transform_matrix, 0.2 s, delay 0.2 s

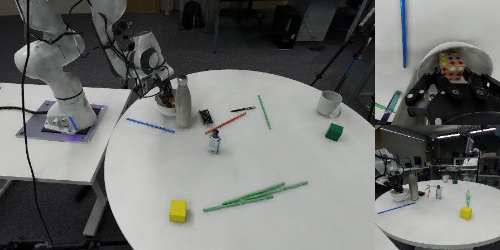R 403 114 55, 27 0 -96, 2 100 0, 54. Camera 554 -742 736, -6 72 -69, 100 8 0
matrix: -0.963 0.019 0.269 0.403 0.019 1.000 -0.001 0.114 -0.269 0.004 -0.963 0.055; gripper: 0.054

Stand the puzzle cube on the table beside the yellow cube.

matrix: -0.959 0.013 0.284 0.388 0.010 1.000 -0.013 0.097 -0.284 -0.010 -0.959 0.150; gripper: 0.014
